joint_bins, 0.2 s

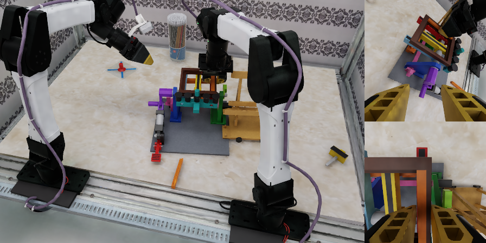R joints 32 109 99 -65 6 21, 364 -95 152, 26 4 -96, 16 -99 0, 17. L joints -8 99 85 -56 50 30, 348 112 207, 8 -78 -62, -77 -44 45, 41. Camera -433 -181 755, 69 17 -70, 23 -97 -1

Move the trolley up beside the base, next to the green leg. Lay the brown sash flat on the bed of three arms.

129 125 124 128 128 129 0 128 128 128 128 128 128 111
